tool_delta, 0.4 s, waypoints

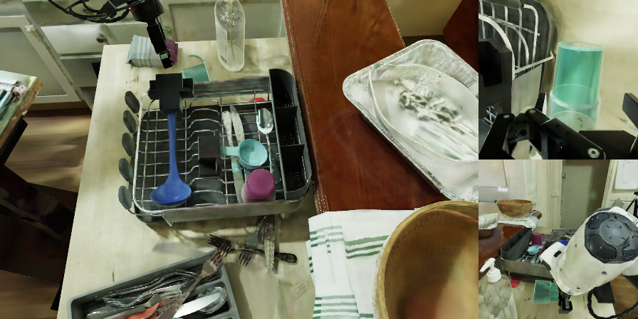R -183 655 620, 25 85 -46, -22 51 83, 84. Camera 752, 0 89 46, 100 0 0

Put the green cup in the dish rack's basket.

R496502572499499502501
